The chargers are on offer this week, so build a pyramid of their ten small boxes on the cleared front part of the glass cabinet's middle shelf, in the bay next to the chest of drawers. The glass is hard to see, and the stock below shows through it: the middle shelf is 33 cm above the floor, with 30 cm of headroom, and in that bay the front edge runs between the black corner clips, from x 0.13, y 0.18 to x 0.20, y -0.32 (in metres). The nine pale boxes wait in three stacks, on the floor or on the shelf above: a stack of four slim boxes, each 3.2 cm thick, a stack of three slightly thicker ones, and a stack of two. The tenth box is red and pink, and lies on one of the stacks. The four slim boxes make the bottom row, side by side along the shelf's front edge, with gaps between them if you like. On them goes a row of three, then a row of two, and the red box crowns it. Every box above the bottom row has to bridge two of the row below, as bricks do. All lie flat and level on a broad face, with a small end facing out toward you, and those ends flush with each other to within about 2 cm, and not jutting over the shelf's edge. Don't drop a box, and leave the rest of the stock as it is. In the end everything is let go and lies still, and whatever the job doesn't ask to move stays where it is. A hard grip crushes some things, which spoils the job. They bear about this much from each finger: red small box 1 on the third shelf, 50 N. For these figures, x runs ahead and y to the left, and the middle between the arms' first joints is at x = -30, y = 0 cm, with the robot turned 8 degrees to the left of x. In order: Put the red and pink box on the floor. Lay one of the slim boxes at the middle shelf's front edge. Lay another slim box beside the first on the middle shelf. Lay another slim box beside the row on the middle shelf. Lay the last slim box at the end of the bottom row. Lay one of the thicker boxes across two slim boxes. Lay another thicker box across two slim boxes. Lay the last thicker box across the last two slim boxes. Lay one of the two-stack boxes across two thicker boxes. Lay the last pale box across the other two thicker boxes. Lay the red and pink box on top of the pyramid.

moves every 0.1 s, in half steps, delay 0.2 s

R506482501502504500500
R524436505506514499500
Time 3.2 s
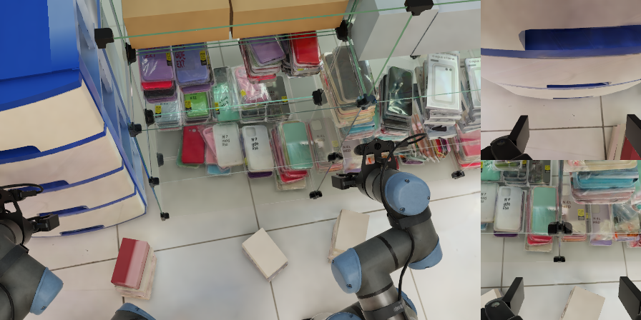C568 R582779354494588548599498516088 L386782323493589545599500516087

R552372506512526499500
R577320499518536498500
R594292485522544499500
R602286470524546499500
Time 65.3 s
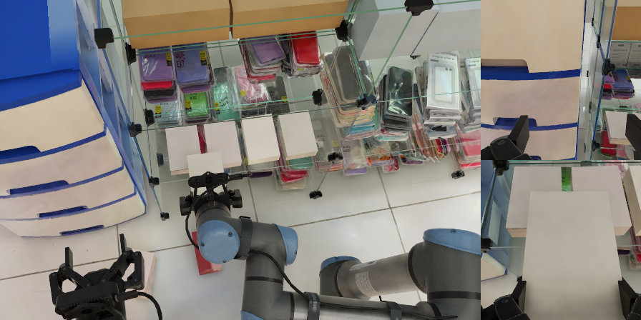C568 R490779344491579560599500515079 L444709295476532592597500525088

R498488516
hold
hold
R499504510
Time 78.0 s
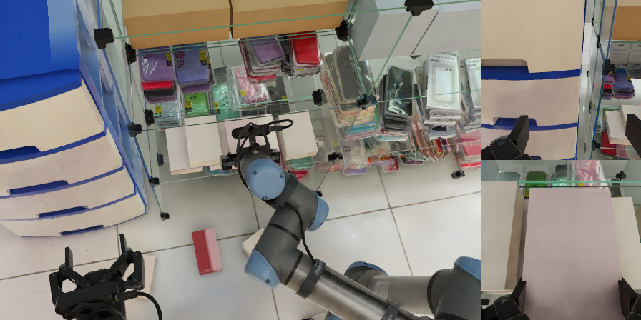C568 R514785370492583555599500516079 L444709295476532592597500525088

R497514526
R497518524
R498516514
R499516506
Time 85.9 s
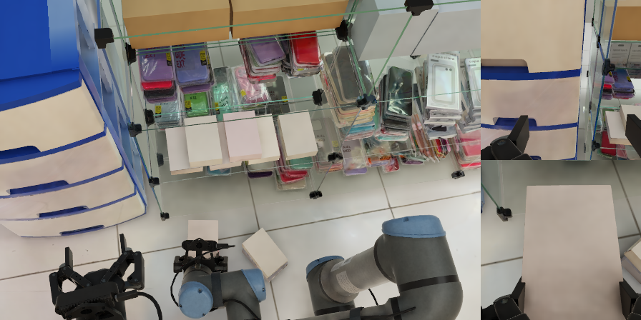C568 R488836315500586550600500500079 L444709295476532592597500525088

R602420539500492500490
R600418541502492500490
R596414540502492502490
R594412540502494502490
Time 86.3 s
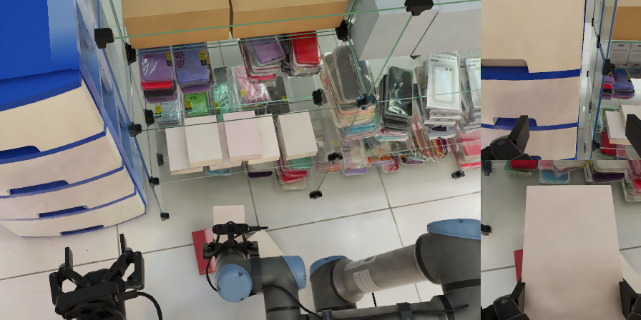C568 R507821322498586550600499505079 L444709295476532592597500525088

R594410542500494500490
R591410544500492500490
R589406545500492500490
R582404550500492502490
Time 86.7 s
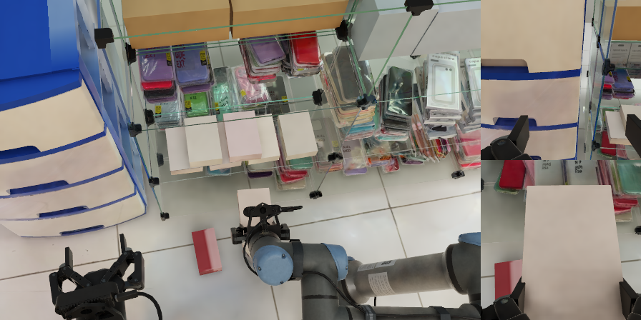C568 R524806329496586551600500509079 L444709295476532592597500525088

R576400554500492500490
R563400564
R550400571
R528420568
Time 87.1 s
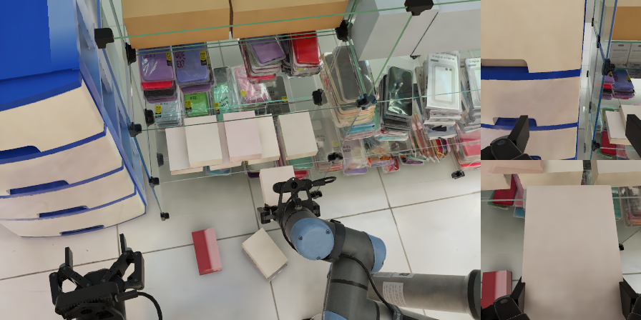C568 R538789338493586550599500515079 L444709295476532592597500525088

R511438560
R500470534
R500484516
hold
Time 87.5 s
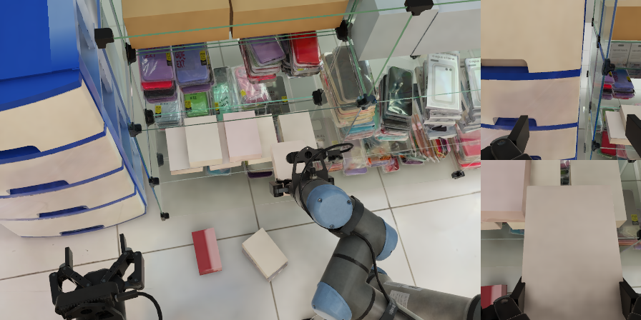C568 R543775350493586550599499515079 L444709295476532592597500525088

hold
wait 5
R499506510
R498510520
R497516528
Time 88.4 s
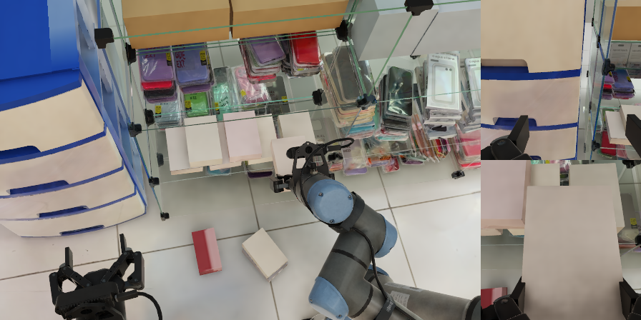C568 R543774351493586550599500515079 L444709295476532592597500525088

R495518528
R495518528
R495518526
R497516526
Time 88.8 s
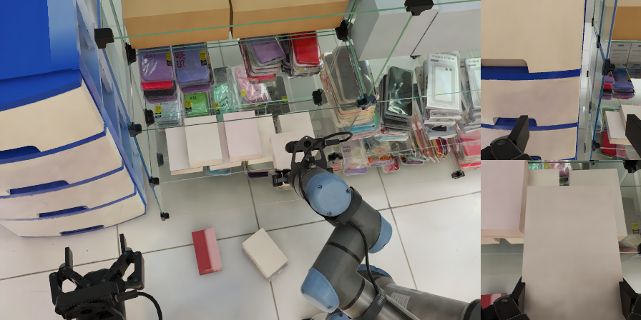C568 R542776356492586551599500515079 L444709295476532592597500525088

R495516526
R495516528
R495518528
R497518528
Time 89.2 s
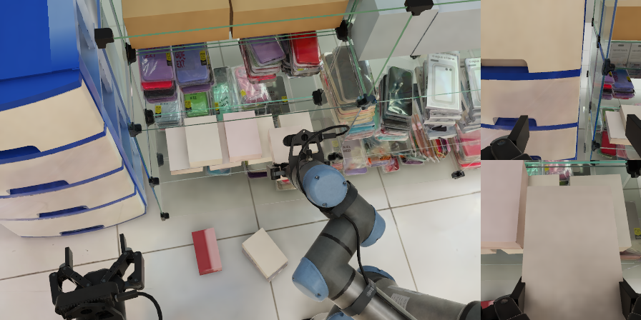C568 R542778360492586551599500515079 L444709295476532592597500525088

R495516528
R495516528
R495516528
R495514528
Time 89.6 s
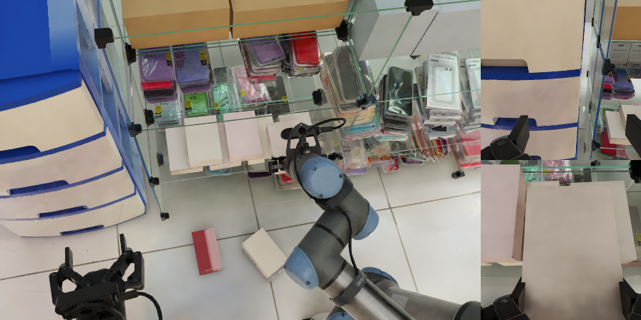C568 R541781366493586551599500515079 L444709295476532592597500525088

R495514526
R495514526
R495512528
R495512528
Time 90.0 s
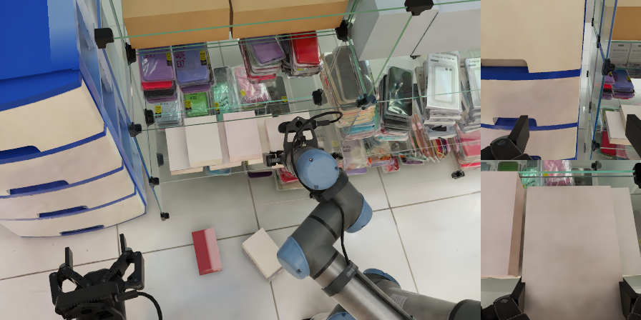C568 R540783371493586550599500515079 L444709295476532592597500525088

R495512528
R495514528
R495516528
R495518526
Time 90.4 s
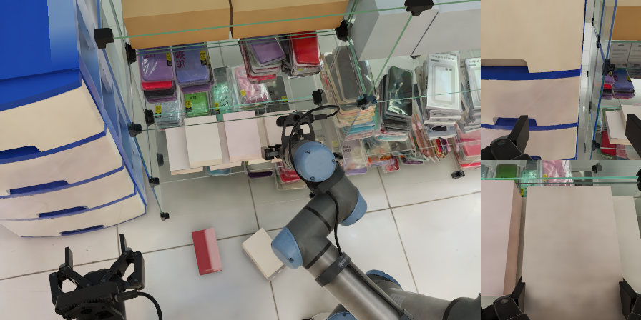C568 R539785376493586550599500515079 L444709295476532592597500525088

R495520522
R499518512
R500518504
R500512498500500500514
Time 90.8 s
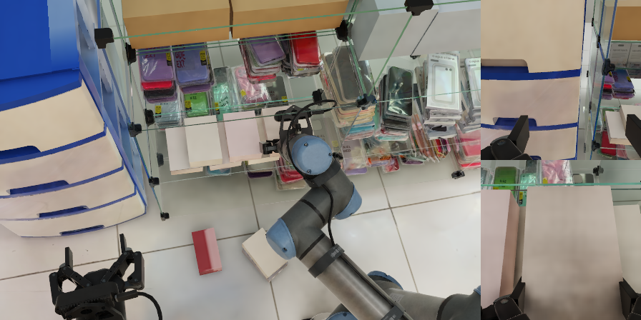C568 R539788380493586551599500515079 L444709295476532592597500525088

R500506496500500500509
R502494480500500500509
R504482466
R507468444
